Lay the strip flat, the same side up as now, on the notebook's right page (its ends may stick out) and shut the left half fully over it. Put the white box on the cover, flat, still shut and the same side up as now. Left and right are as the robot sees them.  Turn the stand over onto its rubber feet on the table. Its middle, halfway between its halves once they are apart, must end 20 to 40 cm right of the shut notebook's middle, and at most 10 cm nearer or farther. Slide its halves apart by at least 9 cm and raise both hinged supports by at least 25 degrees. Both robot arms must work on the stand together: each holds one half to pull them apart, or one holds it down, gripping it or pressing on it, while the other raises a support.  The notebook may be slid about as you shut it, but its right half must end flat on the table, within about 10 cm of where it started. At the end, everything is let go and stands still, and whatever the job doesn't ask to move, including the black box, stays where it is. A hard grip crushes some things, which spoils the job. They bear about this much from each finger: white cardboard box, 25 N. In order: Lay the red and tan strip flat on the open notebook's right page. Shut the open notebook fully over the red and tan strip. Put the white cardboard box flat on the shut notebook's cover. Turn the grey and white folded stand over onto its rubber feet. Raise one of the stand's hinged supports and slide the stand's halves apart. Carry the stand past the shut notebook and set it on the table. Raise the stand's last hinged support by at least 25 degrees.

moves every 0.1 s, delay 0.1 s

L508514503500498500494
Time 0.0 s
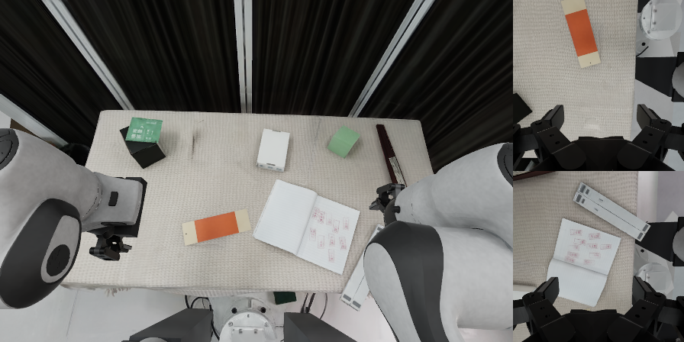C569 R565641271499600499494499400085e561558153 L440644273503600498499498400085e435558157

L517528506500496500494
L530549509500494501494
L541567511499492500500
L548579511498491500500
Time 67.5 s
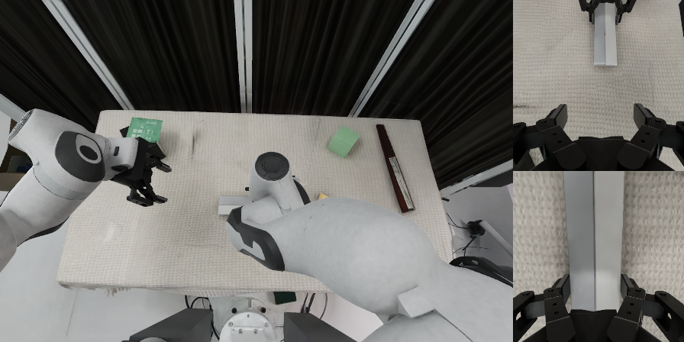C569 R510712301498600499499499400056e543564231 L445677306550586497500496400078e434552214

R500509505 L501498500504500500500
R499507503 L501498499503500501500
R500503501 L501498498
L501498499
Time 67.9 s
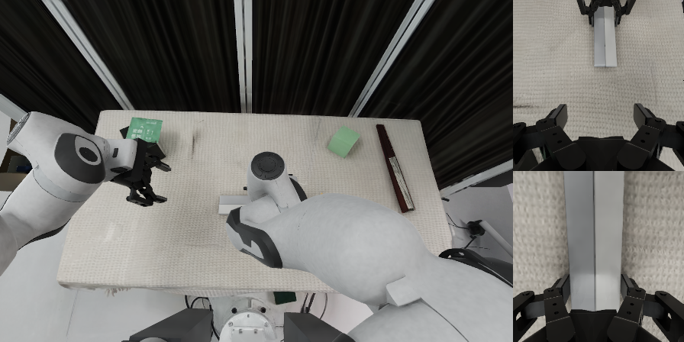C569 R510714302501600500501500400056e542565233 L445677306550587499500499400078e434552213

L501499499
hold
hold
hold
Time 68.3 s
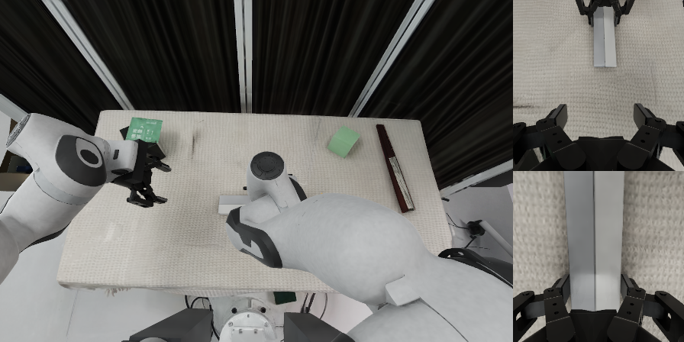C569 R510714302501600500501500400056e542565233 L446676306549587500500500400078e435552211

hold
hold
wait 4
R501502500499500500522 L515506499500500499460
R501502500499500500522 L528511498500500499460
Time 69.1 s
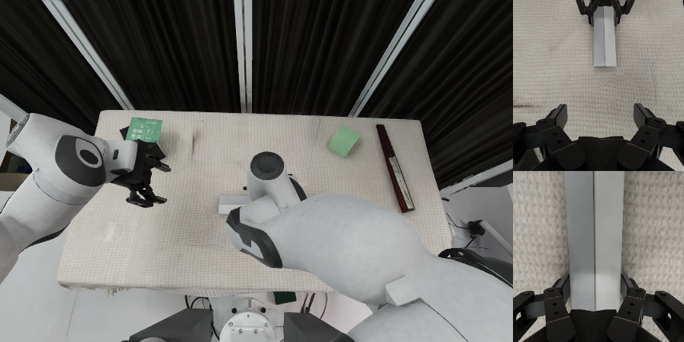C569 R510714302501600500501500400056e542566233 L446676306549587500501500400077e435552211

R501502500499500500522 L548519494500500500460
R500501500500500500518 L562525492500500500460
R500485501 L572528489499500500460
R500469502500500501500 L576529488498500501463
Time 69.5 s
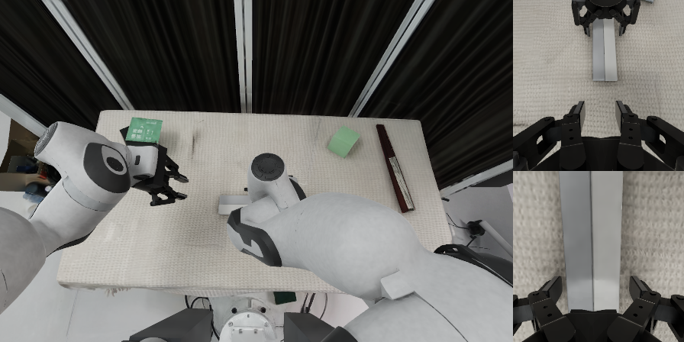C569 R511716302501600500500500400078e542566234 L461682304550586501500501400023e438552213

R514464502496500504500 L576529489498500501477
R528463500493500506500 L576529491499499500491
R550466498487500510500 L575530492
R565471498484500514500 L574530492
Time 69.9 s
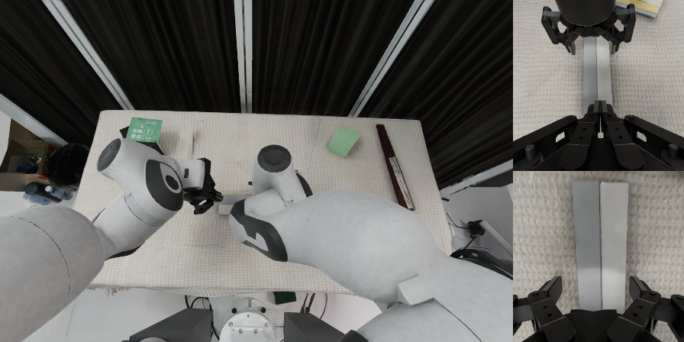C569 R515711304499600497499497400078e545565233 L482689300550587501500501400001e440553217

R562475497484499515500 L564528494
R551478497486499515500 L557525498
R523481495491499512500 L539525504
R499483494495498509500 L525527508498498498499
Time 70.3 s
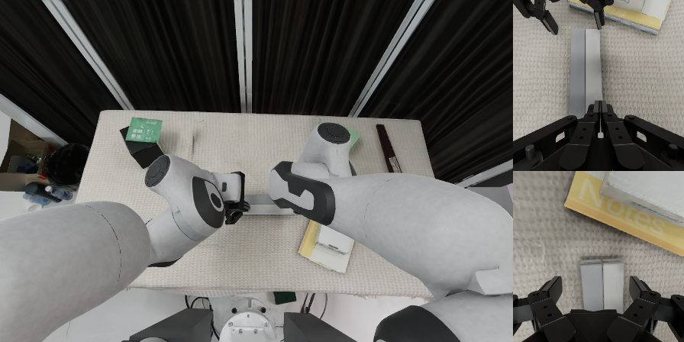C569 R538708306490598483497482402078e555563234 L499697296548588501499501400001e442557226

R484486493497497507500 L514521509498498498499
R479487492498497506500 L510514509
R482488493498497506500 L508507509
R486488494498498506500 L507502509
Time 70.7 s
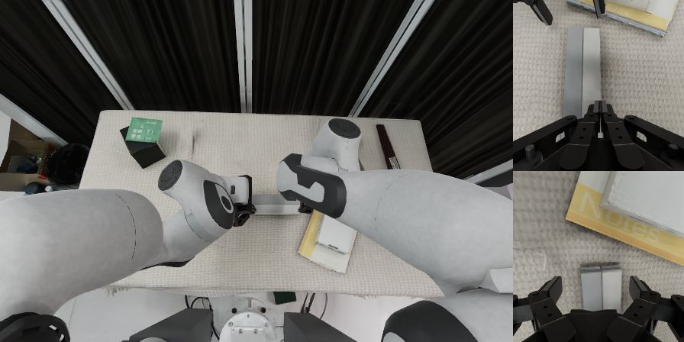C569 R539707306488597480498480402078e557563234 L503702296549587500501499400001e441560233

R490488495499499505500 L506500509
R495489497500499503500 L505500509
R498491497 L505501507
R500494497 L504502504
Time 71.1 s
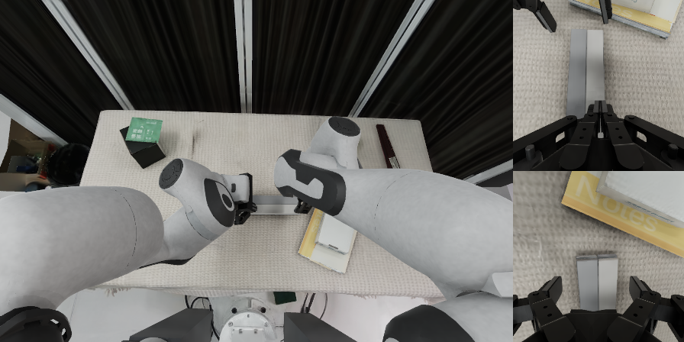C569 R536705305484596479501478402078e557563233 L503702297550587500501500400001e441561234

R501498497 L503503501
R501501496 L502502500
R501502496
R501502498
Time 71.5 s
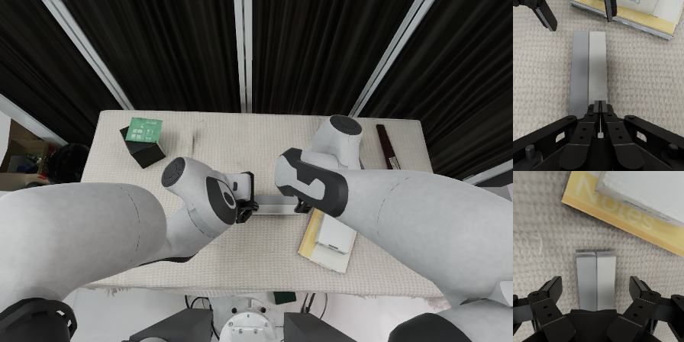C569 R536704304484596479501478402078e557562232 L505703298550587500501499400001e441562235

hold
hold
R501500502
R501500502
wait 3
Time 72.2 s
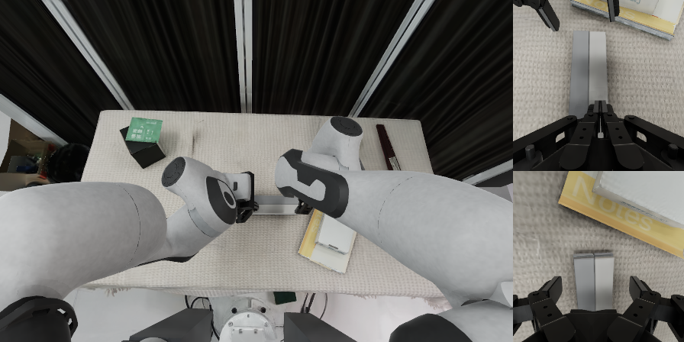C569 R536704304484596479501478402078e557562232 L505703298550587500501499400001e441562235

hold
hold
hold
R500501500500500500480 L496505500
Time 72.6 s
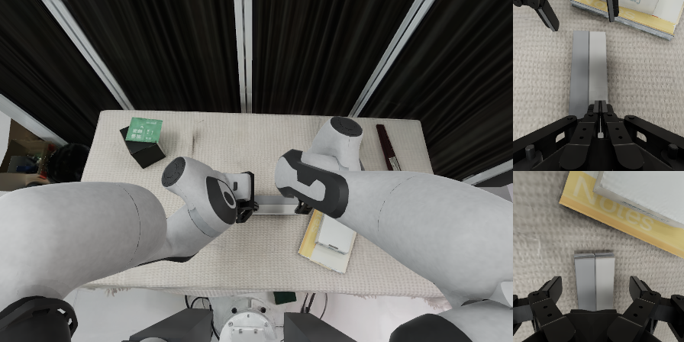C569 R536704304484596479501479402078e557562232 L505703298550587500501499400001e441562235

R500500500500500500480 L492512501
R500507502500500500480 L493515501
R501511504500500500495 L494517500
R501513504 L497516499
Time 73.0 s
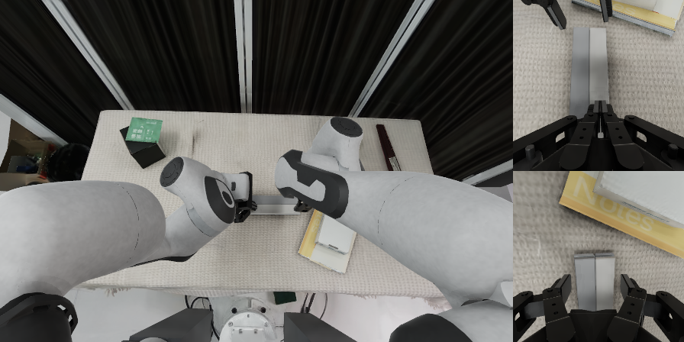C569 R536704304484596479501479402058e557562232 L503704298550587500500500400001e441562236

R500516504 L500516500
R500518504 L501515501
R499517504 L501512502
R499517504 L502512503
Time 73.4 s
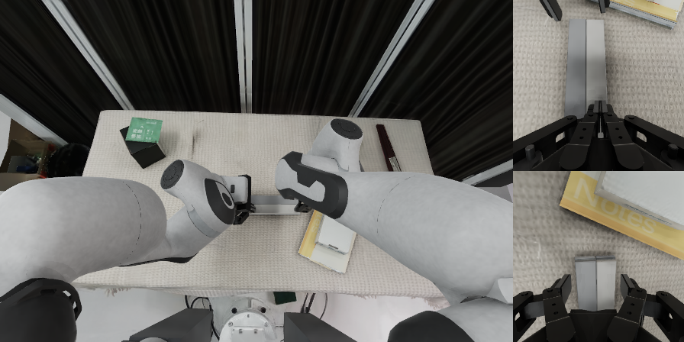C569 R537705304484597480501480402058e557562233 L502707298549587499500500400001e440564238

R499517505 L502513503
R498515505 L502512503
R498516505 L502511503
R498516505 L502511503
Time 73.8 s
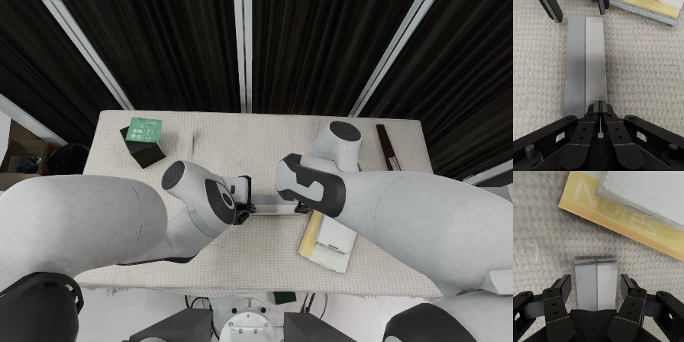C569 R537707304484597480501480402058e557563234 L502708298549587499499500400001e440564239

R498515505 L502511503
R498513505 L502511503
R498511506 L502511503
R498510506 L502511503
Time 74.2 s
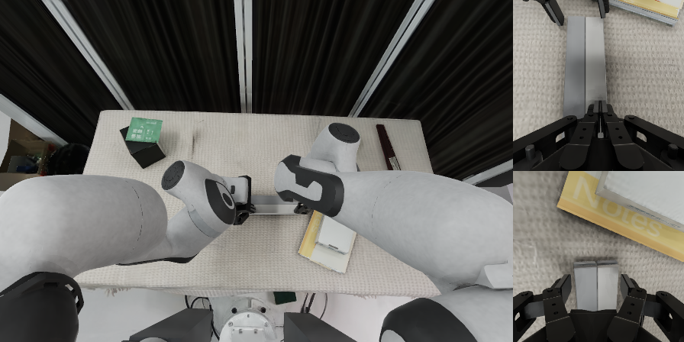C569 R537709304484597480501480402058e557564235 L502708298549587499499500400001e440564239

R498510506 L502511503
R498509506 L502511503
R498507506 L502511503
R499504505 L502511503
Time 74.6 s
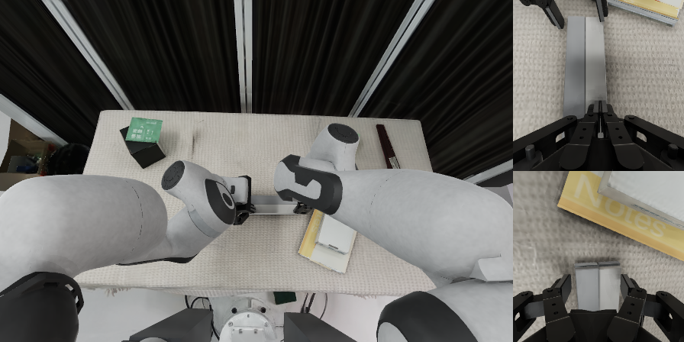C569 R536711304484596479501479402058e557565236 L502708298549587499499500400001e440564239

R499501503 L502511503
L502511503
R500497499 L502511503
R500497498 L502511503
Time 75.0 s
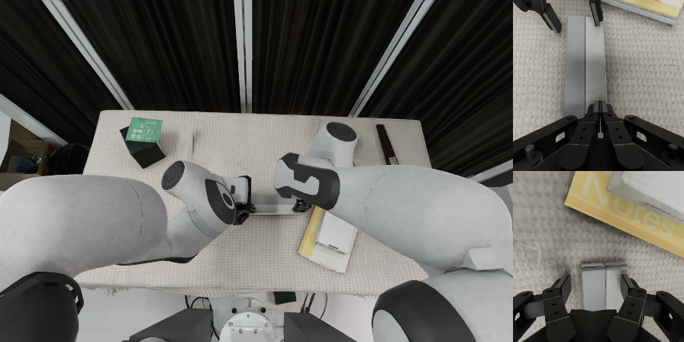C569 R536712306484596479501479402058e557566238 L502708298549587499499500400001e440564239

R500497497 L502511503
R500497497 L502511503
R501497497 L502511503
R501497497 L502511503
R501497497 L502511503
R501497497 L502511503
R501497494 L502511503
R502496491 L502511503
R502496488 L502511503
R502496487 L502511503
R501495488 L502511503
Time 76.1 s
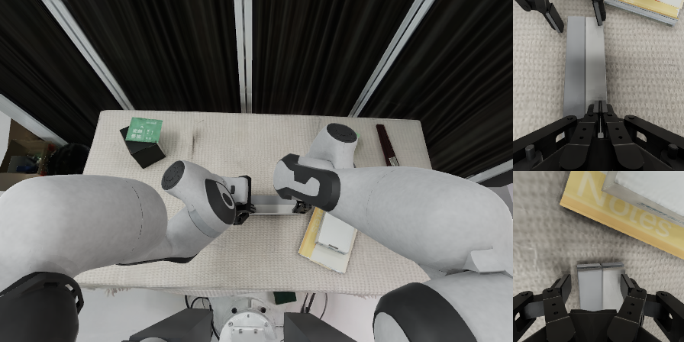C569 R536712304483596479501478402058e557566238 L502708298549587499499500400001e440564239

R501495489 L502511503
R501492491 L502511503
R501490491 L502511503
R500488490 L502511503
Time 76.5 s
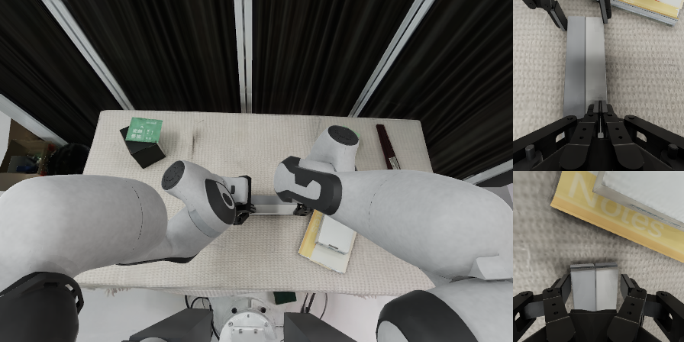C569 R537711303483596479501479402058e557565236 L502708298549587499499500400001e440564239

R500485488 L502511503
R500484487 L502511503
R500484486 L502511503
R500484485 L502511503
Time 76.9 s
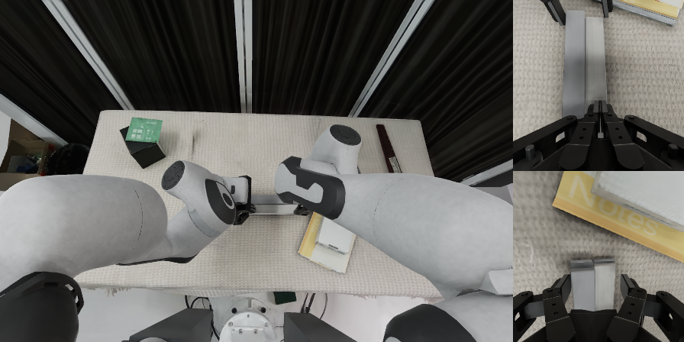C569 R536708303483597481501480402058e557563233 L502708298549587499499500400001e440564240

R501485484 L502511503
R501488485 L502511503
R501491485 L501511503
R501498490501500500500 L501511503
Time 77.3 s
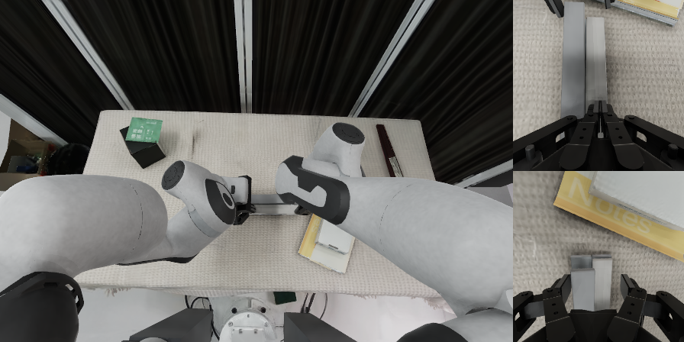C569 R536704302483597481501481402058e557561230 L502708298549587499499500400001e440564240

R501504494505500500500 L501511503
R501509498508500500500 L501511503
R501510500509500500500 L501511503
R501509503509500500500 L501511503
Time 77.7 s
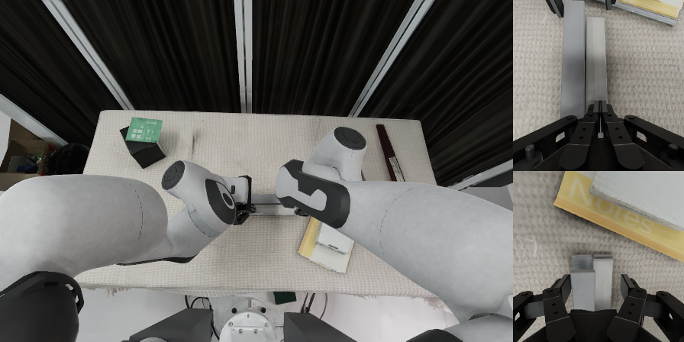C569 R536706302483598487501487401058e557560229 L502708298549587499499500400001e440564240

R501507504508500500500 L501511503
R501506506508500500500 L501511503
R501507507508500500500 L501511503
R501508508508500500500 L501511503
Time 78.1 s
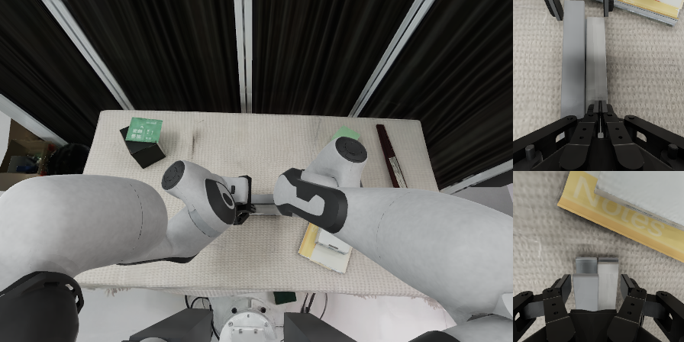C569 R537707303482598493501493400058e557560229 L502708298549587499499500400001e440564240

R500507506506500500500 L501511503
R500506504504500500500 L501511503
R500506502 L501511503
R500505502 L501511503
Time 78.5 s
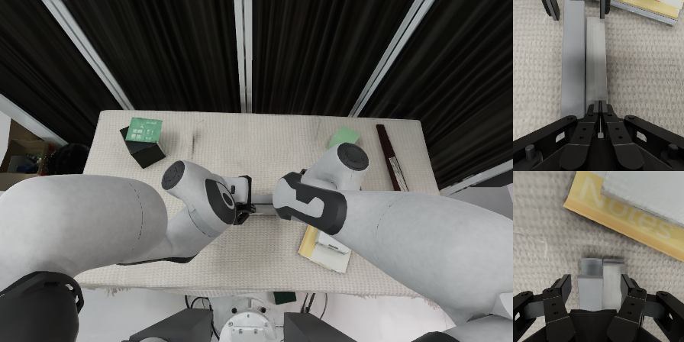C569 R537708304482598498501498400058e557560229 L502708298549587499499500400001e440564240

R500505502 L501511503
R499505502 L501511503
R499505502 L501511503
R499505502 L501511503
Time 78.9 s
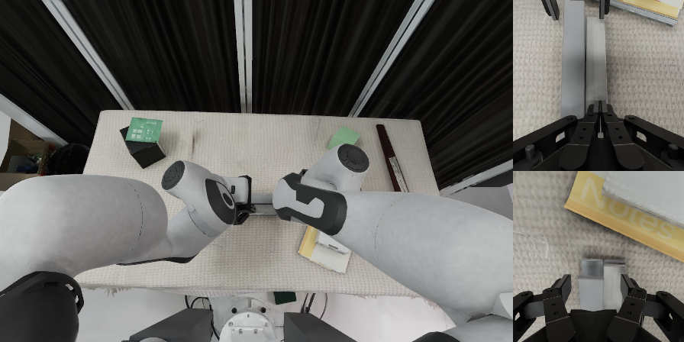C569 R537708305482598499501500400058e557560230 L502708298549587499499500400001e440564240

R500504502 L501511503
R500503501 L501511503
R500502502 L501511503
R499500502 L501511503
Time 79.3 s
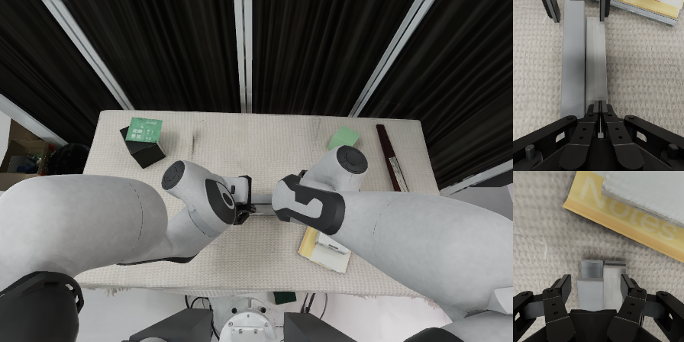C569 R537709304482598500501500400058e557561230 L502708298549587499499500400001e440564240

R499500502 L501511503
R499499502 L501511503
R499499502 L501511503
L501511503
L501511503
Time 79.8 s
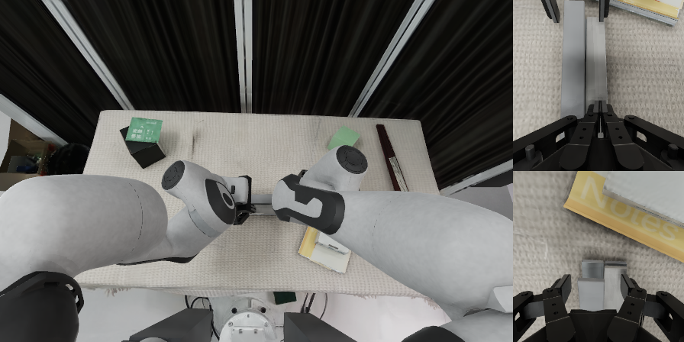C569 R537709305482598500501500400058e557561230 L502708298549587499499500400001e440564240

L501511503
L501511503
L501511503
R500500500499500500460 L501511503
R500500500499500500460 L501511503
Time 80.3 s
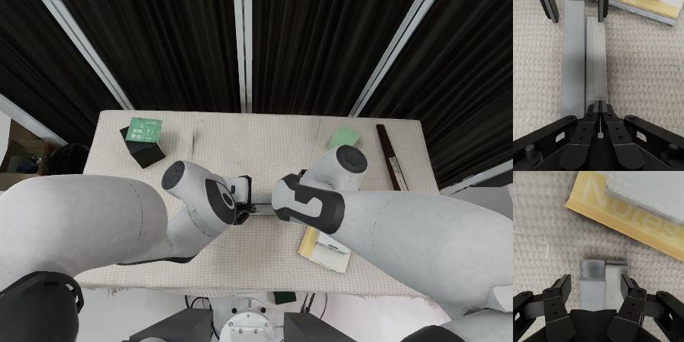C569 R537709305482598500501500400058e557561231 L502708298549587499499500400001e440564240

R500500500499500500460 L501511503
R500500499499500500460 L501511503
R500500497499500500472 L501511503
R500500496499500500472 L501511502
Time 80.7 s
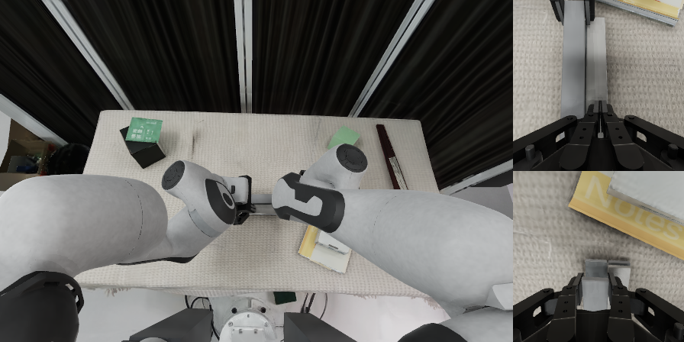C569 R537709306482598500501500400028e557561231 L502708298549587500499500400001e440564240

R500500496499500500472 L501511502
R500500496 L501511502
R500500497 L501511502
R500500497 L501511502
R500500497 L501511502
R500500497 L501511502
R500500497 L501511502
R500500497 L501511502
R500500497 L501511502
R500500507 L501511502
R500499517499500499490 L501511502
R500498527 L501511502
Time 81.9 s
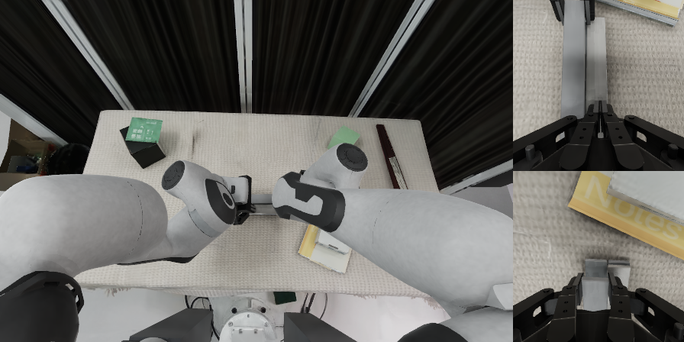C569 R537709306481598499501499400028e557561231 L502708298549587500499500400001e440565240

R500498537501500497490 L501511502
R501499546502500496490 L501511501
R501499552503502496490 L500512499
R501499556504503496490 L500512497
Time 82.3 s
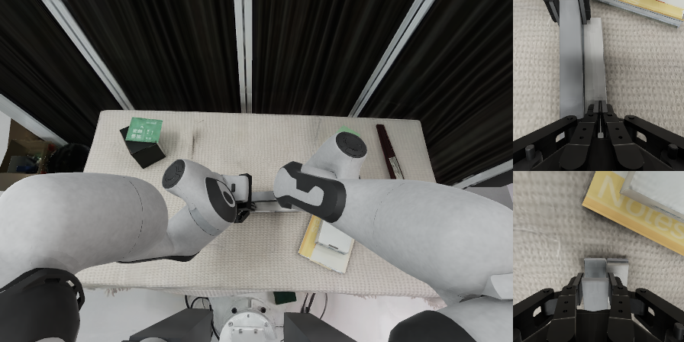C569 R536708310481598495503496400028e557563233 L503708299550587501500501400001e440565240

R501498558505504496490 L499511495
R502498557504504496490 L499511495
R502498556504504496490 L499511495
R502496555504504495490 L499511495
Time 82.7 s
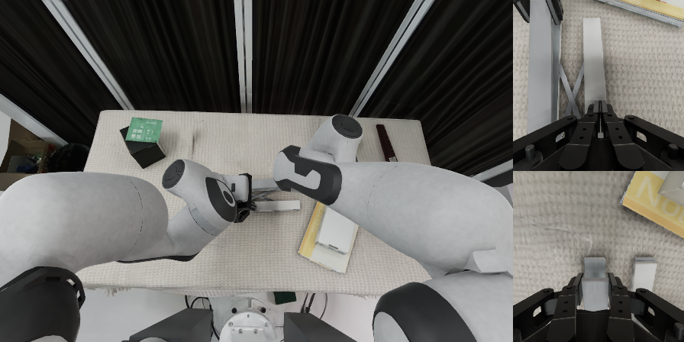C569 R536707321482598495504496400028e557567238 L503708300550587501500501400001e440565240

R502494554504504494490 L499511495
R501487544505504490490 L499511495
R499480534505504486490 L499511495
R496469524505504481490 L499511495
